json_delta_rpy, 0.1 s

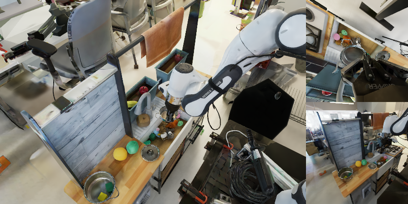R 591 -96 113, 11 6 -99, -51 86 -1, 9. Camera 272 441 933, 41 -53 -74, -79 -61 0

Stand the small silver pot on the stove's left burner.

{"arm": {"position": {"x": 3.3, "y": -12.2, "z": 0.3}, "rotation": {"roll": 0.1, "pitch": 0.2, "yaw": 0.0}, "grip": 0.00}}
